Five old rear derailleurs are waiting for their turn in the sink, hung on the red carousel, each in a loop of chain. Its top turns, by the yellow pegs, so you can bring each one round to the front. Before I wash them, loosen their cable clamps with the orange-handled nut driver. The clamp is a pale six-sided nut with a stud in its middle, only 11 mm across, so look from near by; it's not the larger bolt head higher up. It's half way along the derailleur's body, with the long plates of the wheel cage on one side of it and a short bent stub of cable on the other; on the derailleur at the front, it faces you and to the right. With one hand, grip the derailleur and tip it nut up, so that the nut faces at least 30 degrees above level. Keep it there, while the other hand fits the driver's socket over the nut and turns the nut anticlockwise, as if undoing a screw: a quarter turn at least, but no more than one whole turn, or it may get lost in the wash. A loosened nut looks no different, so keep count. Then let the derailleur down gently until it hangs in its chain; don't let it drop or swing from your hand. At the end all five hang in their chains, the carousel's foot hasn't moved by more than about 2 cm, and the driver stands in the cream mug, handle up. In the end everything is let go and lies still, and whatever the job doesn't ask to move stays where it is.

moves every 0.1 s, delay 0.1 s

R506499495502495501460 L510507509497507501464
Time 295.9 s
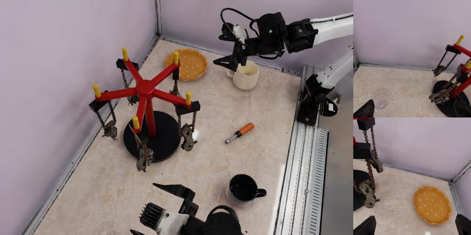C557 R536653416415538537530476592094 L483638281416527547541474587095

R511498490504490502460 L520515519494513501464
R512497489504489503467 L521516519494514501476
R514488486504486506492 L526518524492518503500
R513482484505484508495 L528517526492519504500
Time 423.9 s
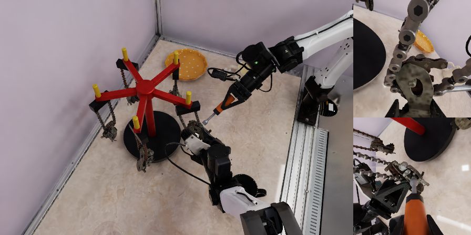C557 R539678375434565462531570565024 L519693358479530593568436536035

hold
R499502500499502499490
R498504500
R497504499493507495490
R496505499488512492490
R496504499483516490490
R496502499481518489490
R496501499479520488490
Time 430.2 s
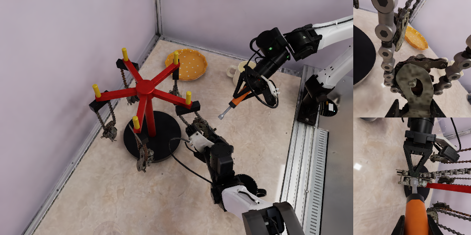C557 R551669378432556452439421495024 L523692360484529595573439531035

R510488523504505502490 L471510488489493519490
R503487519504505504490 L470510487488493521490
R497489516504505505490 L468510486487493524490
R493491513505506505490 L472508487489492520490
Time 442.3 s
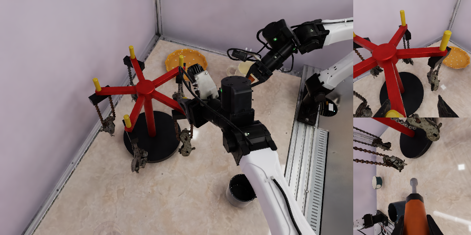C557 R556669389434565463532569564024 L508641358443543570578501563055

L505499509502489499500
L502500504501491499500
L510496489500493499500
L520491478500495500500
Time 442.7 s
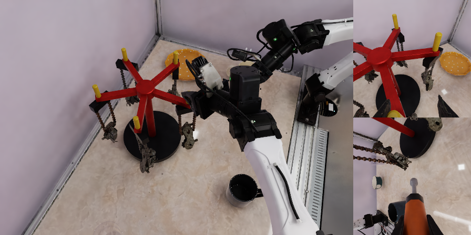C557 R556669389434565463532569564024 L510639362438542567573499568055

L521492476499496500500
L526494466499498499500
L527494460500500499500
L522500463
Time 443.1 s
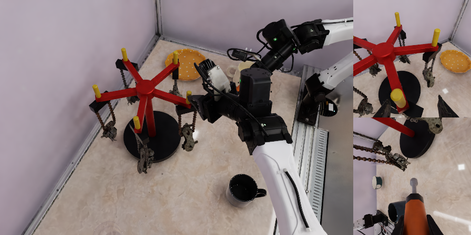C557 R556669389434565463532569564024 L515639357438543565573500569055

L515507462500501498500
L509514464500501498500
L509527462498503497500
L506518474500502498500
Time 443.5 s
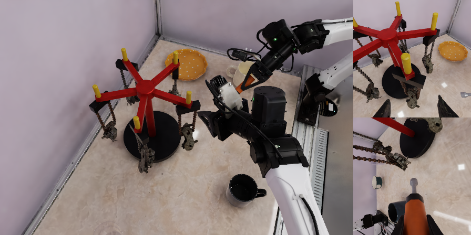C557 R556669389434565463532569564024 L521642345441547566575501566055

L503519481503505499500
L500524487505507500500
L499537485504508501500
L494537491506509503500
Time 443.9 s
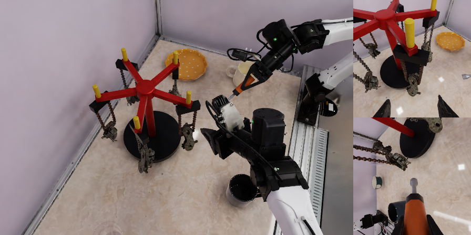C557 R556669389434565463532569564024 L522652338447549569579500561055

L493532499509511504500
L492531505511512505500
L494520507510510505500
L495519508511510505500
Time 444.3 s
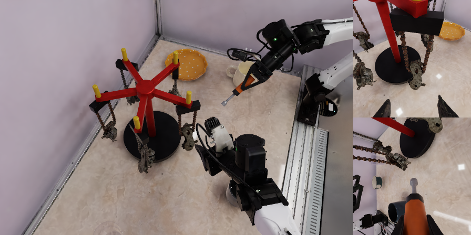C557 R556669389434565463532569564024 L520667335453548574584499554055

L496521511511510505500
L494533509509510505500
L494534508506508504500
L496527508505506504500
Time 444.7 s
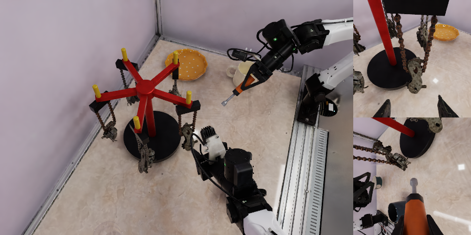C557 R556669389434565463532569564024 L518676336458542581588498547055

L498517509506504503500
L498515508506502503500
L498518505503501502500
L497518503
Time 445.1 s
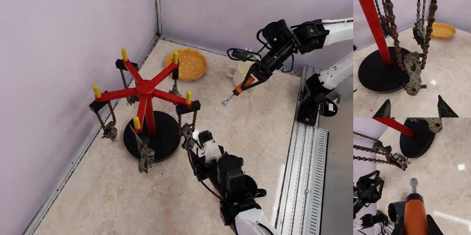C557 R556669389434565463532569564024 L517682339462538584590497543055

L497515501
L497513500
L497515499
L497516499
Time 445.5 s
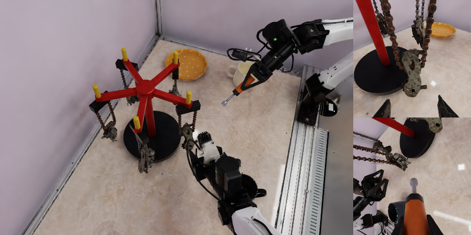C557 R556669389434565463532569564024 L517686341462536585591497542055

L497517498
L498515497
L498512496
L498509496
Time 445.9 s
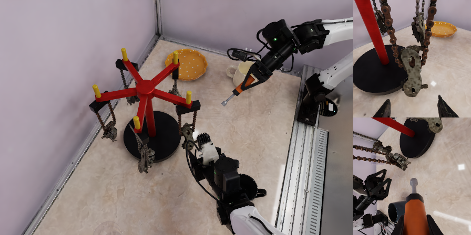C557 R556669389434565463532569564024 L516689341462536585591497542055

L498508496
L498509496
L498509496
L498509496
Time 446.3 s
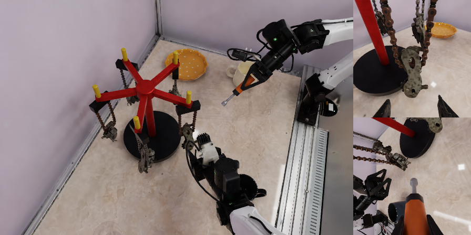C557 R556669389434565463532569564024 L516689341462536585591497542055

L499506497
L499501499
hold
hold
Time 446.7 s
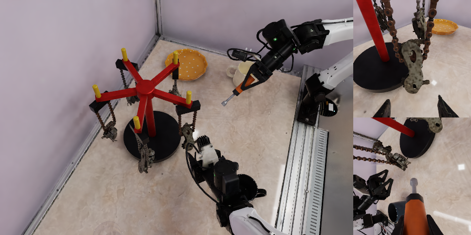C557 R556669389434565463532569564024 L516691340462537585591498542055

hold
L495502511501499501506
L492506520501498501506
L491505521
L490499523
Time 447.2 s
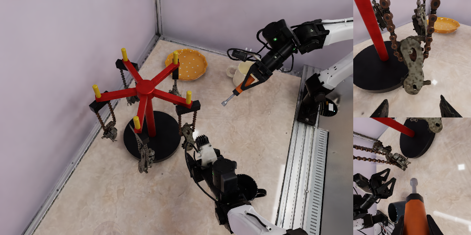C557 R556669389434565463532569564024 L515694343462538584591498542060

L491492521503498501500
L491490523504498501500
L492493518503498501500
L493496515
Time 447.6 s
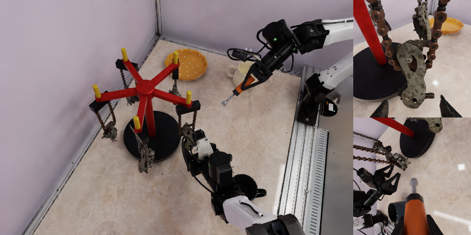C557 R556669389434565463532569564024 L513695348461538584590498543060

L494495513
L494493514
L493493513
L493494512
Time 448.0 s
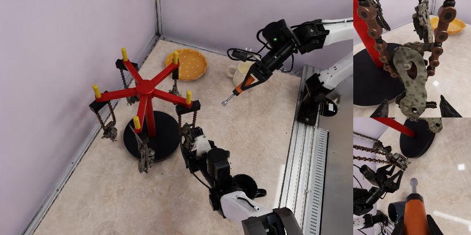C557 R556669389434565463532569564024 L512697351460538584590499543060

L493494512
L494494509
L496493507
L497493505
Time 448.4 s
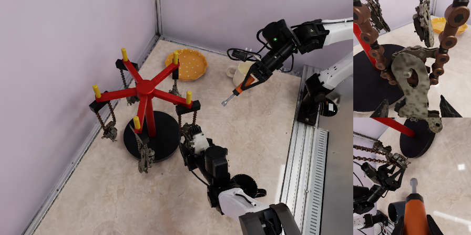C557 R556669389434565463532569564024 L511698353460537584590499544060

L497492505
L497492505
L497492505
L498494504
L498497502
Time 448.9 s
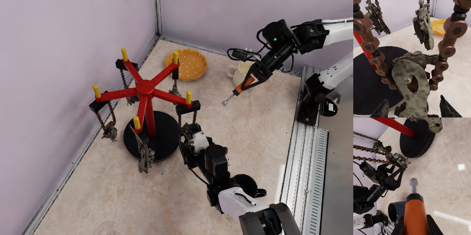C557 R556669389434565463532569564024 L511696354460536584590498544060

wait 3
L500502499
L500502499
L501502499
L501502500
L501502500
hold
hold
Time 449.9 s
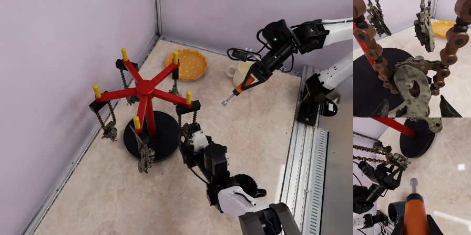C557 R556669389434565463532569564024 L510695354459536584590498544060

L501500500500500499460
L501500500500500500460
L501500500500500500460
L501500500500500500465
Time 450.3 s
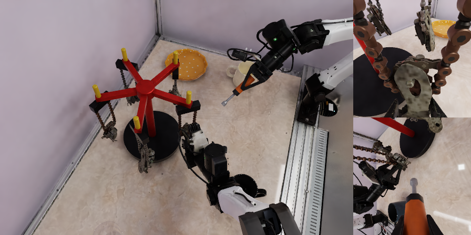C557 R556669389434565463532569564024 L510696354459536584590499544036

L500499500500500500465
L500500500500500500465
R495502496 L504498502503500494490
R490504493 L508497503506500488490
R486506490500499501490 L510496505508500482490
R483504488 L512495506510501479490
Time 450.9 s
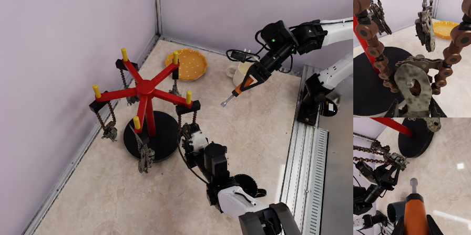C557 R555671389435566463534569564024 L510696354459536584589496545036

R481501487500499504490 L515494507511501477490
R480500487500500504490 L517494508512502477490
R479500487500500504490 L518493508512502476490
R479499487500500504490 L520492509513503476490
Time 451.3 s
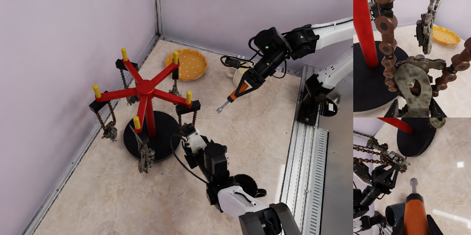C557 R551675386437568462534568565024 L511696355464536586585474547036

R483494491500500505490 L518492508510503482490
R483491492500500505490 L518492508510504483490
R483488492499500506490 L518492508510504484490
R483488490499500506490 L518492508510504484490
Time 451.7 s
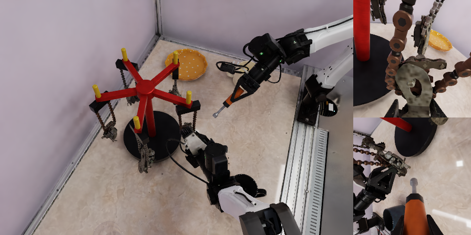C557 R548678383438569462535567565024 L513695356468535588579458545036

R485486491499500506490 L516493507508504488490
R485483492499500507490 L517492507508504489490
R484483492499500507490 L517493507508505489490
R483484492500500507490 L518493508509505488490
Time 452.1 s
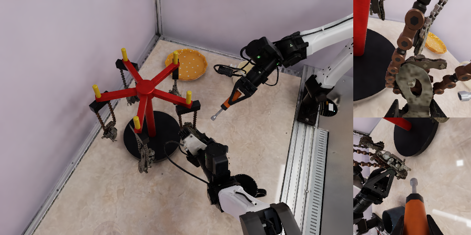C557 R547680382438569462535567565024 L514695357470534589574449544036

R482485491500500506490 L518492508509505488490
R484483492500500506490 L517493507508505490490
R486482494499500507490 L516494506507505492490
R489481495499500507490 L514494505505505495490
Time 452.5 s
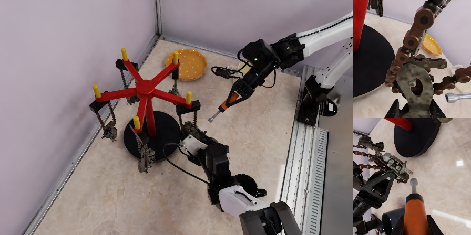C557 R544681381438569462535567566024 L515694357473532591569440542035

R491482495499500507490 L514494505505505496490
R492483495499500506490 L514495504504505497490
R492483496499500506490 L514495504504505497490
R493484496499500505490 L513495504504505498490
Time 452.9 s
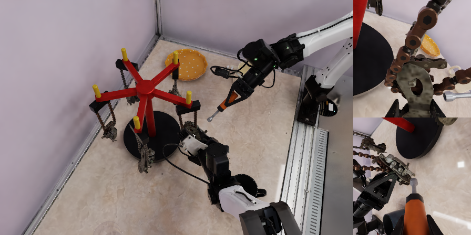C557 R543680380437568462534568566024 L516694358474532591567438541035

R494486498499500504490 L509496503503504499490
R496491499 L505497501502502500490
R499497500 L502498500
L501498499
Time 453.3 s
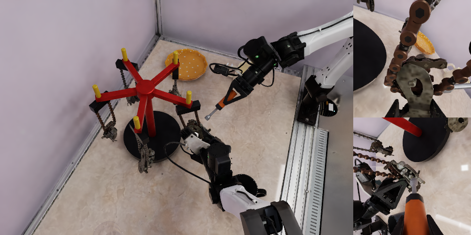C557 R541676379434565461531570565024 L519693359478530593567436537035

L500498499
L500498499
L500498500
hold
